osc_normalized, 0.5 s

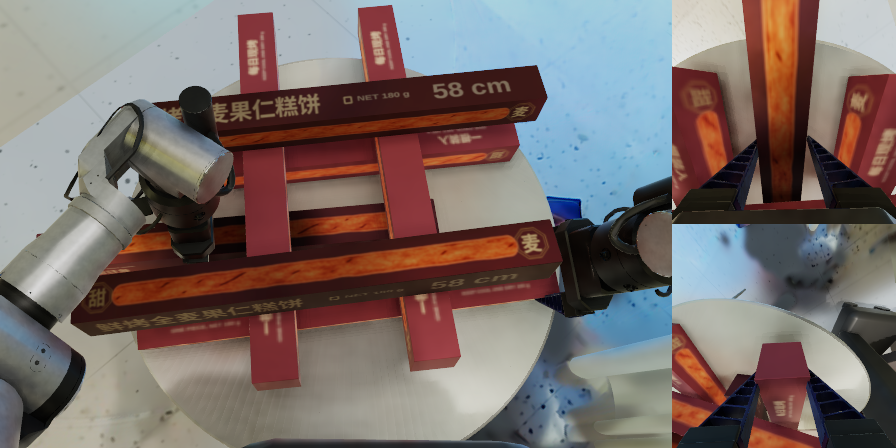R 379 -317 68, 13 21 -97, -98 -12 -16, 56. L 448 178 42, -2 11 -99, 99 12 0, 68. Camera 146 -4 901, 36 -2 -93, -1 -100 2

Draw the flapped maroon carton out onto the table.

[0.000, 0.000, 0.000, 0.000, 0.000, 0.000, 0.03, 0.012, -0.139, 0.001, -0.012, 0.000, -0.011, -0.08]
